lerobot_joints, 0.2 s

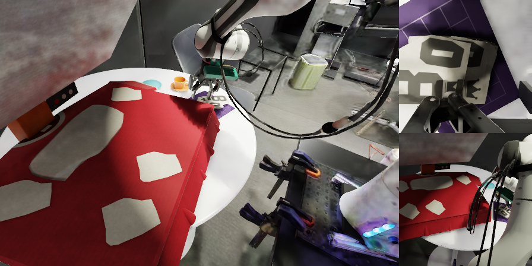R joints -17 42 -5 -99 22 145 6, 642 -235 36, 13 11 -98, 68 71 17, 66. Camera 327 446 526, 29 -67 -69, -87 -48 10
{"j1.pos": -17.3, "j2.pos": 42.5, "j3.pos": -5.0, "j4.pos": -99.1, "j5.pos": 21.7, "j6.pos": 144.6, "j7.pos": 6.3, "grip.pos": 79}

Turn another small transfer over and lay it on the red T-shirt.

{"j1.pos": -21.4, "j2.pos": 39.8, "j3.pos": -3.3, "j4.pos": -101.8, "j5.pos": 15.3, "j6.pos": 142.2, "j7.pos": -14.5, "grip.pos": 86}
